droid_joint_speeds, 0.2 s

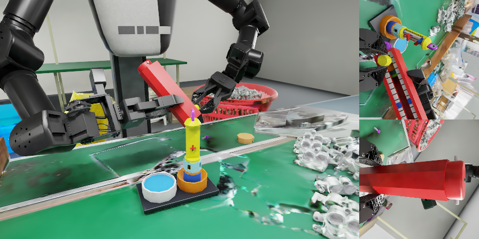R joints -25 -29 59 -56 -12 -72 44, 289 24 192, -13 99 1, 81 10 58, 47. L joints 13 67 -34 -119 59 1 -21, 295 83 174, 36 -87 -33, -76 -48 44, 21. Camera 835 -222 366, -85 39 -34, 42 91 -2

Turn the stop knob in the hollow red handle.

[0.00, 0.00, 0.00, 0.00, 0.00, 0.00, 0.00, 0.66, 0.00, 0.00, 0.00, 0.00, 0.00, 0.00, 0.00, 0.63]
